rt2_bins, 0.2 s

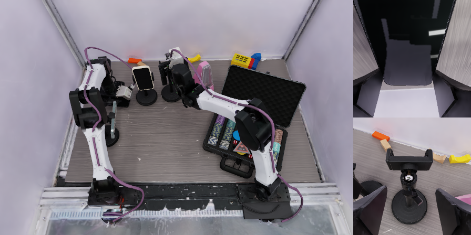R 492 56 216, 93 30 -22, 32 -95 3, 71. L 467 384 50, 1 -1 -100, -99 17 -1, 71. Camera -175 18 965, 50 2 -87, -1 -100 -3

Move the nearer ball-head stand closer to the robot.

0 128 128 128 128 128 128 48 128 128 128 128 128 128 165
